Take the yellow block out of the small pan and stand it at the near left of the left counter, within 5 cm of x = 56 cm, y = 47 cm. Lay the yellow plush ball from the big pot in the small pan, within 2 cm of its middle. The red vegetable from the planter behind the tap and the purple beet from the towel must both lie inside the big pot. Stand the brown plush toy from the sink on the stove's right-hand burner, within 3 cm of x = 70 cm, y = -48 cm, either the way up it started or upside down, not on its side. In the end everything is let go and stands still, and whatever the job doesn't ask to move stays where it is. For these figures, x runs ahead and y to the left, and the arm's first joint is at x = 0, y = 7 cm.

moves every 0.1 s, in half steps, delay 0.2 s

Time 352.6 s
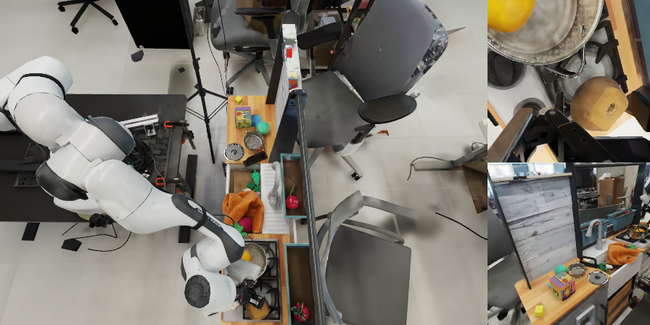C566 R505748232539592492586461467070e407636311

R473478535487446525500
R473478535488446523500
R476478534490446524500
R478478535490444522500
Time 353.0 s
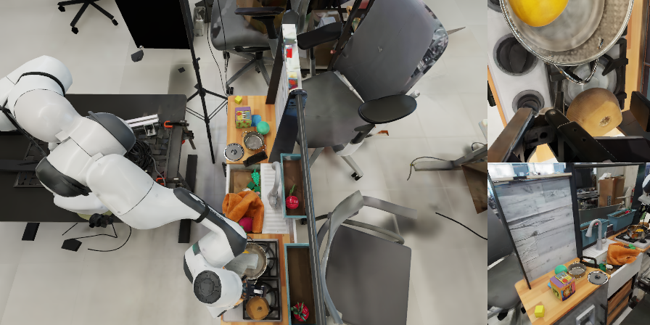C566 R505747236531595494595469492070e408634313

R478478533490444522500
R481478532491444520500
R483480530493444521500
R485480531493444521500
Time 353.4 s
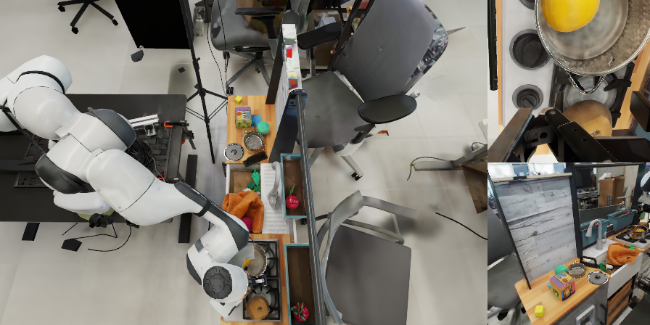C566 R504746240523597496596478518070e409632314

R490480530494442519500
R492480531496442518500
R493480532496442518500
R495480532499442516500
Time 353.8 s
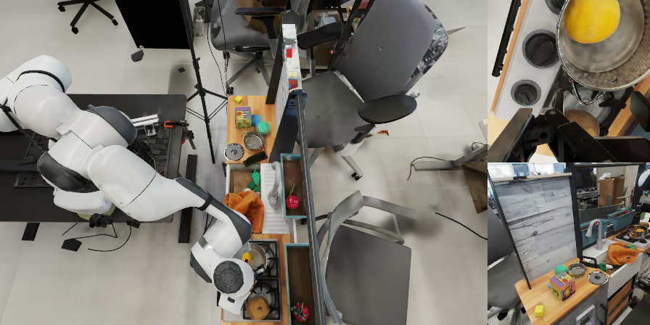C566 R503746245514599498590488543070e410632315

R497482535501442517500
R499484535501442515500
R499486535501442515500
R501488534502442513500
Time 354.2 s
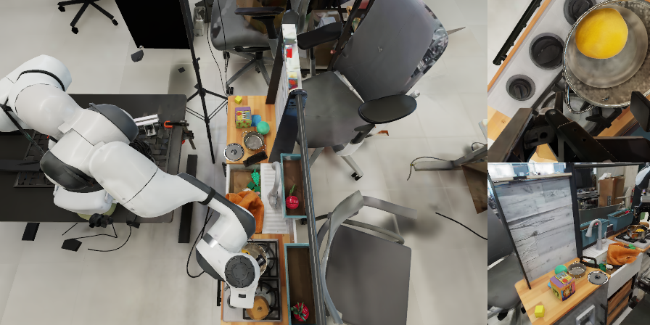C566 R502744249506600499576496565070e411632317

R503490535504444514500
R504492533504448512500
R506496527503454510500
R505498523504462506500
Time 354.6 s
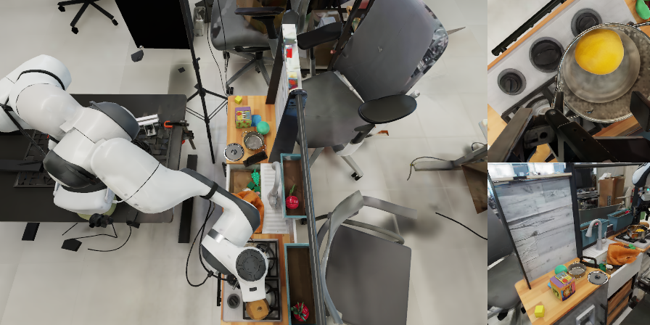C566 R501743254499600501557500582070e412632318

R506498521503468505500
R504496520503472505500
R505496523503474505500
R506494519503480503500
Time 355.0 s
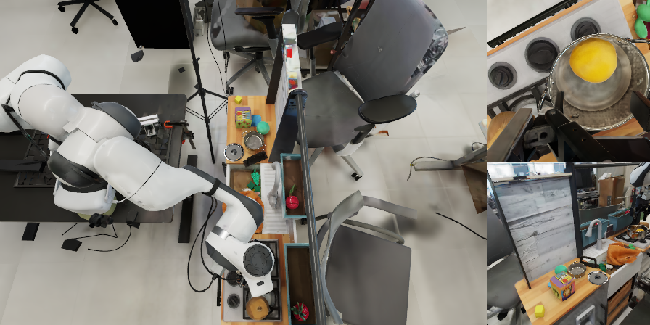C566 R502743257495600502544500590070e412633319

R506496515502484501500
R504496508502488501500
R503496505502490501500
R503496505502492501500
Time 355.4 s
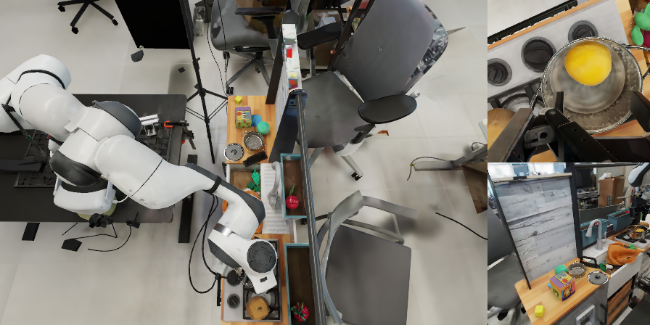C566 R502742259493600503538500593070e413633319

R503496505502492501500
R503498505500494500500
R503498505
R503500505
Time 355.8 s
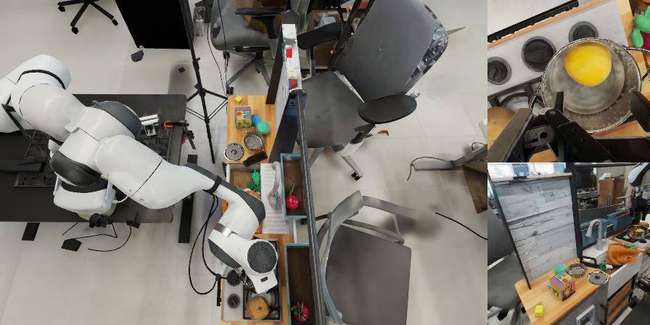C566 R502742259493600503535500594070e413633319

hold
hold
hold
hold
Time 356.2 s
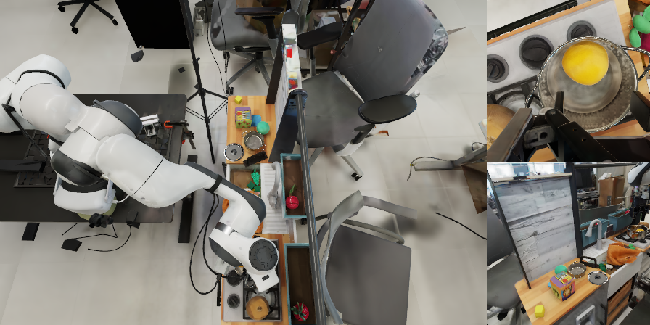C566 R503742260493600503534500594070e413633320

hold
hold
hold
hold
hold
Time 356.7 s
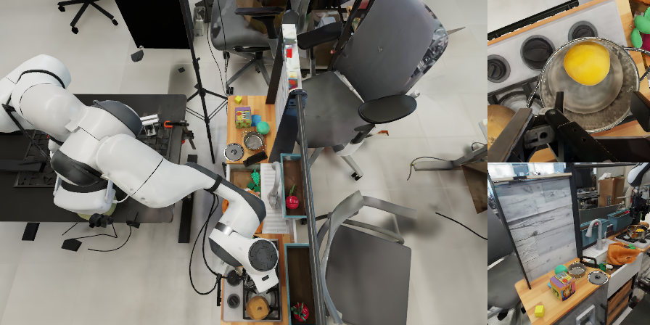C566 R502742260492600502534500594070e413633320

R497520501
R493538502501498498500
R490558503
R491570501501496498500
R491566501
R494560498
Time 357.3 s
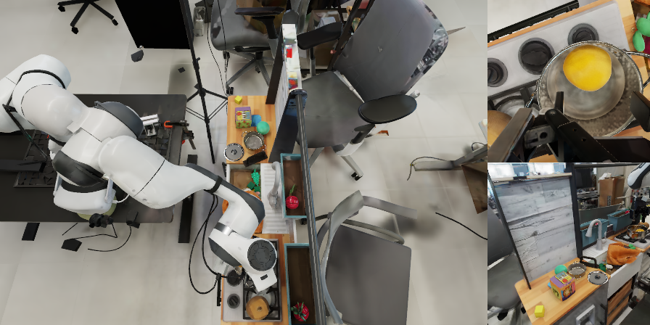C566 R501746261492600503533500594070e413635320

R497550497
R499542496
R502538494
R502538494
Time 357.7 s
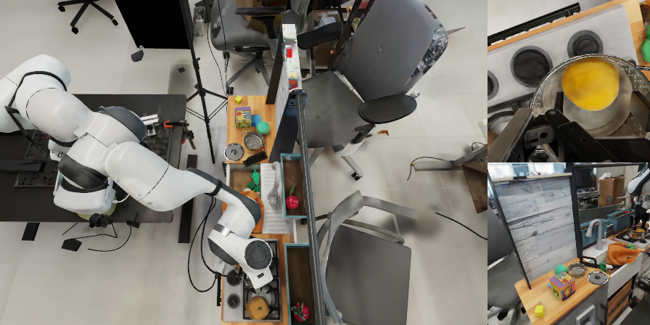C566 R499755262491600503533500595070e414639319

R504532493
R504528493
R507518492
R510510491
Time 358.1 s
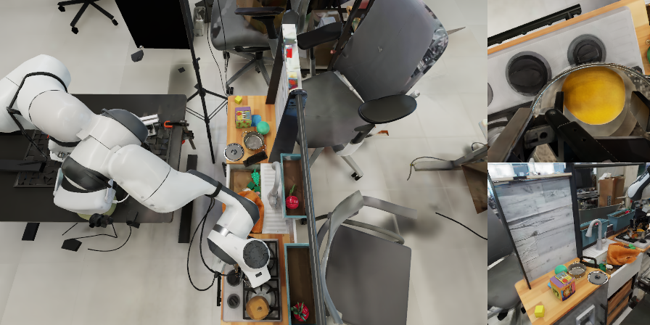C566 R498760262491600503533500595070e414641319

R511506491
R511504491
R511504491499498496460
R509504492499498496460
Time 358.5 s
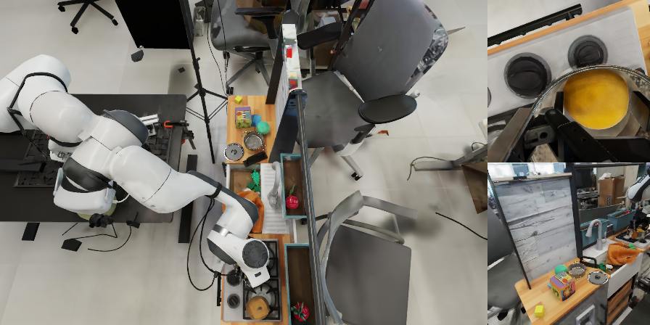C566 R497761262491600503532500595070e414642319

R509504492501498496460
R506504496501500498460
R504504499501500498460
R503502503503500499460
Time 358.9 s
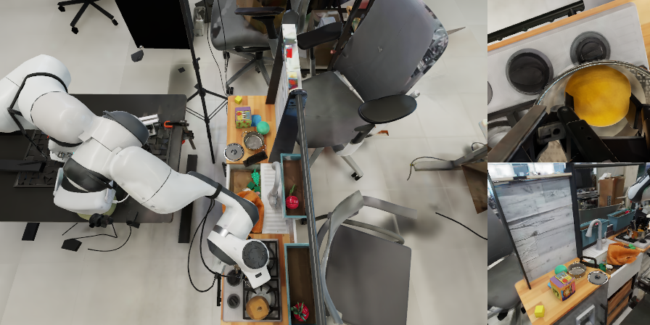C566 R498762261492600502532501595052e413643319

R503500505503500499460
R501500504
R499500504
R497500503
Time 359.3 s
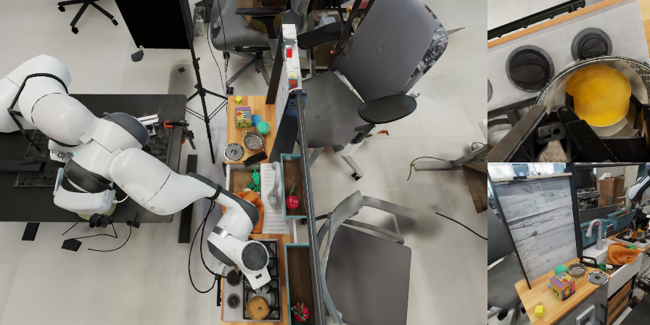C566 R499762260493600503532500595052e413644319

hold
R497494503
R495488503
R497480503
R499470502
R501450503
R506432502
R511410506501500504490
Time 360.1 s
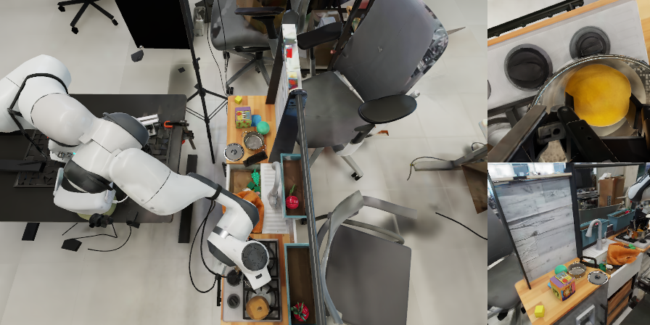C566 R500761261494600503532499595052e413644319

R511394512502500507490
R513396517503500510490
R515406518501500509490
R508436515500502506490
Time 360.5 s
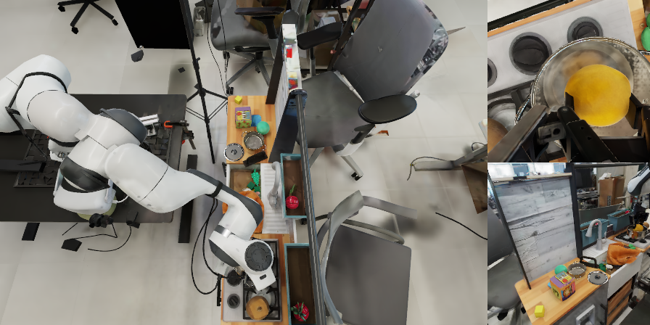C566 R503752261495600503531499595052e413640319

R499462510500502506490
R491480508500504506490
R488486504500504506490
R489486502500504506490
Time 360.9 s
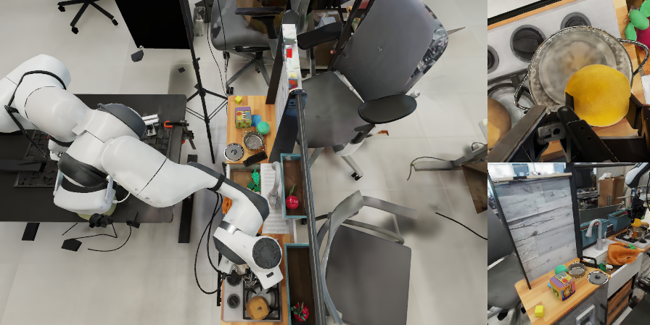C566 R506744262494600504530499595052e414637320

R490486503500504506490
R491486501499504504490
R496488499
R496490499
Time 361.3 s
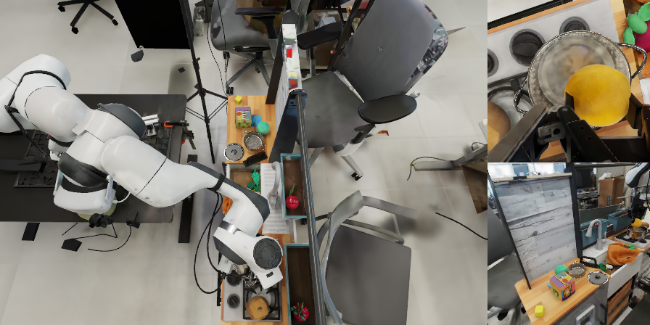C566 R505743263492600504530498595052e414637320

R494494500
R495498503
R495502503
R495502503
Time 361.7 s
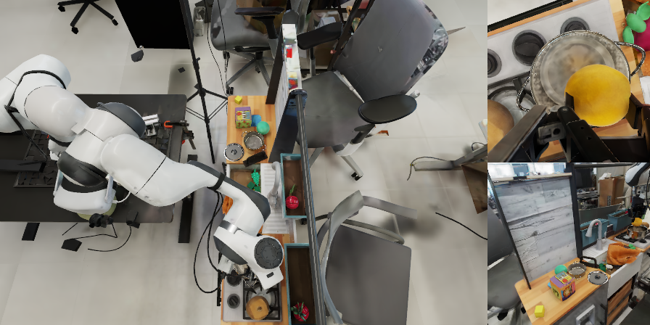C566 R505742262492600504532499595052e414636320

R495502503
hold
hold
hold
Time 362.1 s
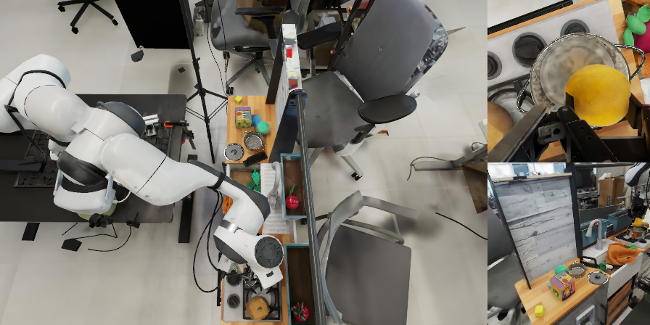C566 R504742263491600504532499595052e414636321

hold
R503502497
R505502497
R505504497
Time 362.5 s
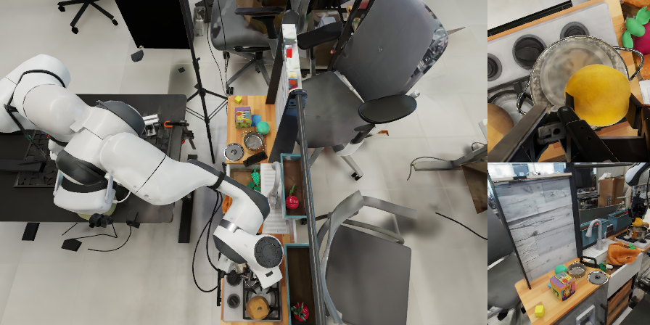C566 R504741263490599504532499595052e414635321

R503502497
R503502497
hold
hold
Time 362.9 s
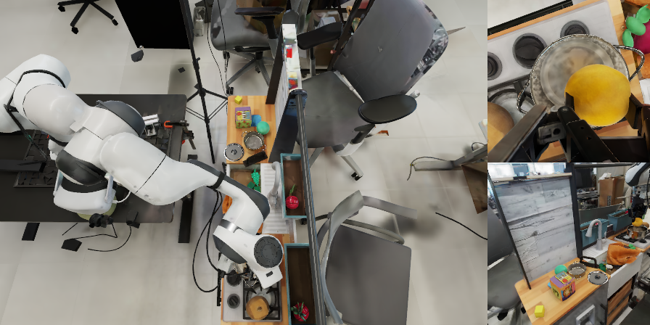C566 R504741263491600504532499595052e414635321

R502504518
R502504539
R502504562
R500500580
R499496590502498501490
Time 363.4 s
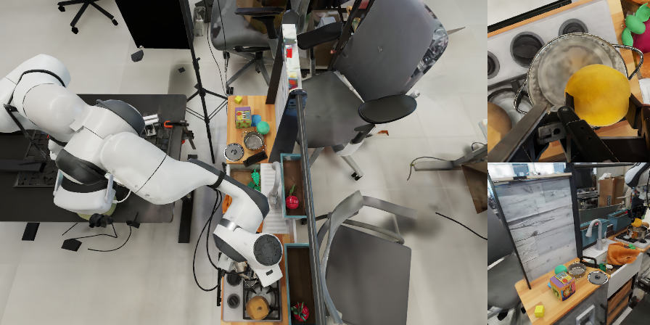C566 R505743264492600503531500595052e414634321

R496492594
R492492592503498499490
R491492590
R489492589501498498490
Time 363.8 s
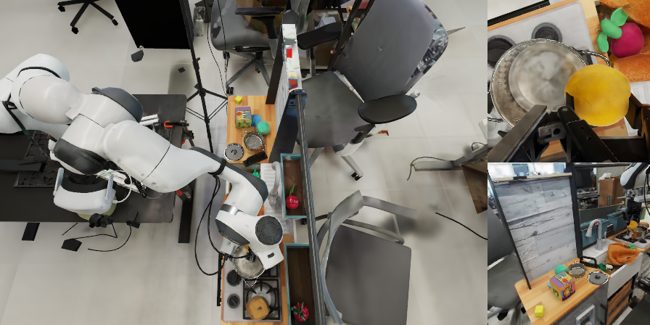C566 R506744276492600503530500595052e415627325

R489492589
R491492590501498498490
R491492590
R491494588501498498490
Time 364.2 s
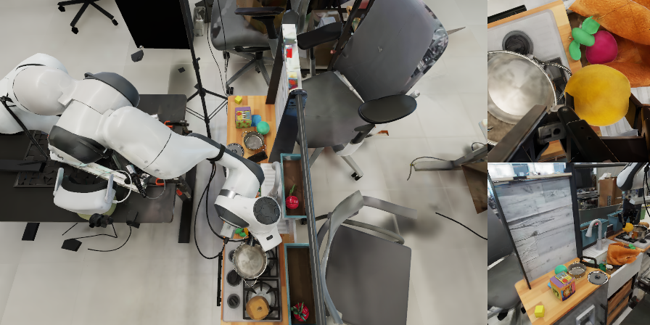C566 R506744288493600503529499596052e416620330

R491494588
R492496586499496497490
R492496586
R493498584
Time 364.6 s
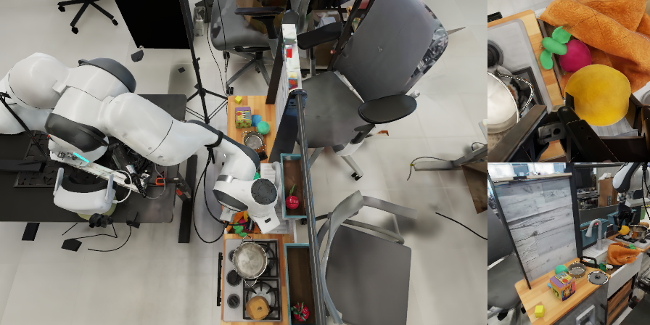C566 R506745301494600503528498596052e416615334

R493498584499496497490
R495498583
R496498581
R496496581499496497490
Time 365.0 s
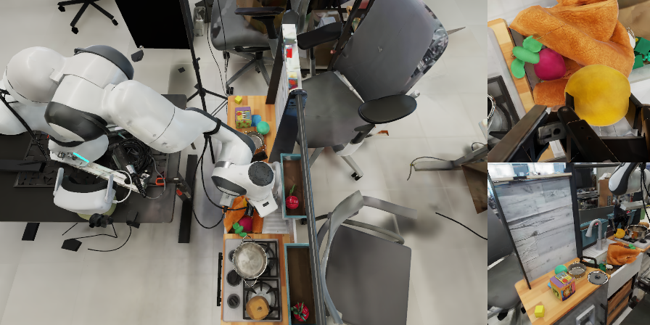C566 R505746313496600503527498596052e416611339

R496496581
R496498581499496497490
R496498581
R496498579497496497490
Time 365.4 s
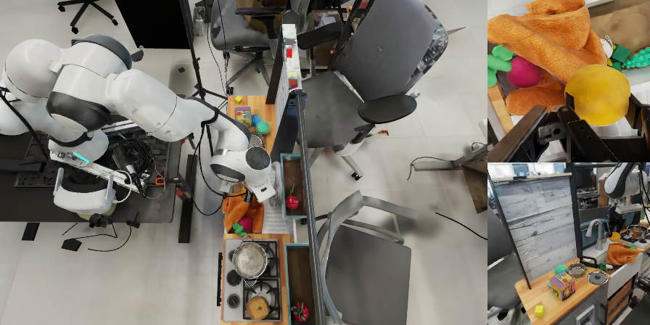C566 R505747325497600503525497597052e417609343

R496500579496494499490
R498500580496494499490
R498500580496494499490
R501500578
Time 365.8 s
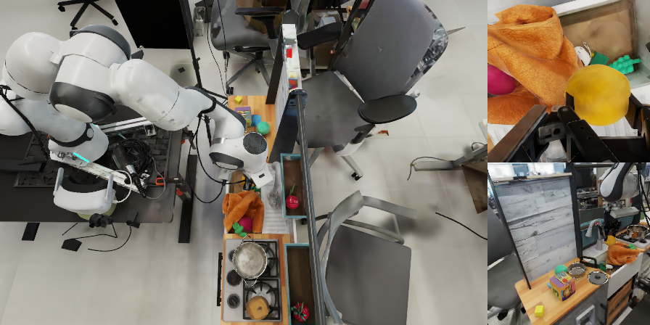C566 R504749337498600503524498597052e417607348

R501500578
R501500578497496497490
R503500579
R503502579
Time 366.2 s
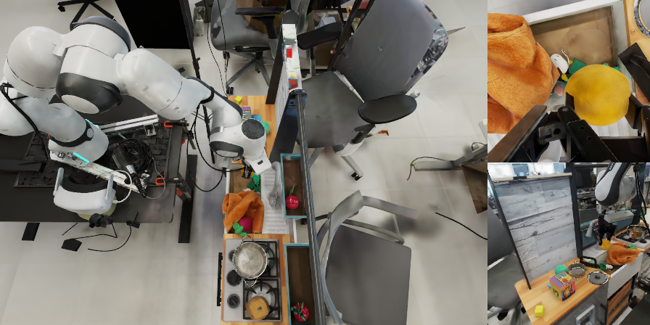C566 R503750350498600502522498597052e418607354

R503502579496496499490
R505504578
R507506578496494499490
R512508578
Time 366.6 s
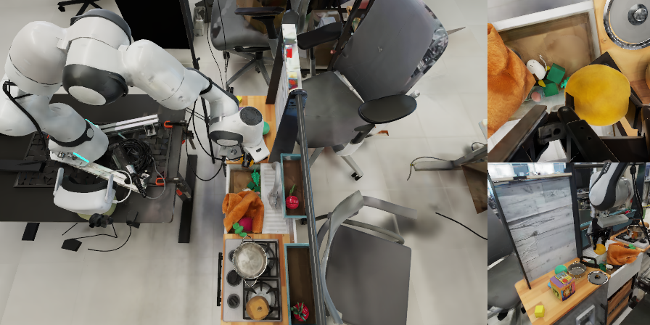C566 R503752362499600502521498598052e418606359

R514512577
R519518576
R520524577497496497490
R532528574
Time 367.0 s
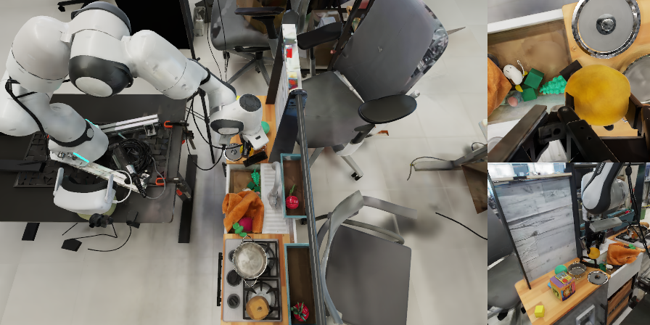C566 R502752373499600501519499598052e419607365

R543532574
R556540565
R565544558
R557540538
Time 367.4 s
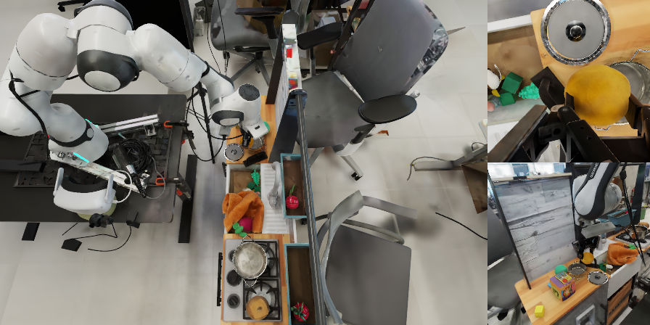C566 R503754385499600501518499598052e419609370

R552546528
R544546521
R540546518
R535540516
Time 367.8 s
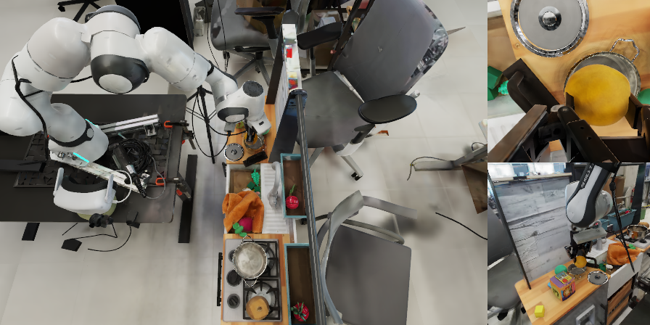C566 R508758391501600502518498598052e422615373

R531538515
R526534511
R523532508
R521530505
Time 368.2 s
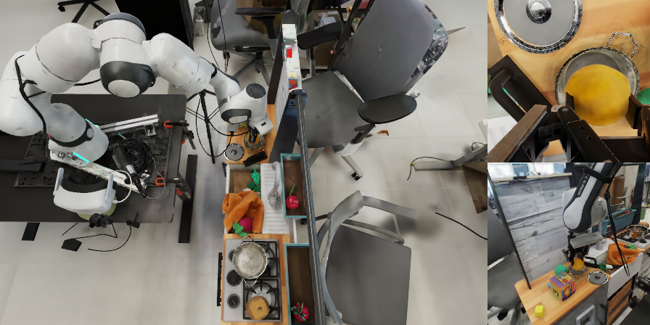C566 R510763393501600502518498598052e424620374

R520528503
R518528502
R518522502495498503490
R516518501495498503490
